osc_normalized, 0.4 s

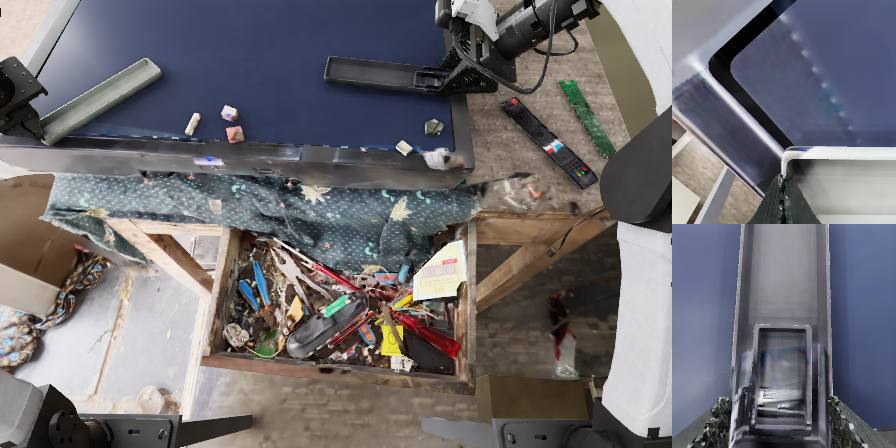R 502 -162 136, 10 61 -79, 99 -12 3, 47. L 400 436 124, 11 12 -99, 72 -69 0, 1. Camera 53 2 552, 43 0 -90, 1 -100 0

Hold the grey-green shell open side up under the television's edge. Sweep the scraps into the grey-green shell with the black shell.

[-0.025, -0.037, 0.072, -0.025, -0.122, 0.028, 0.93, -0.058, -0.016, 0.178, -0.003, 0.003, -0.017, 1.00]
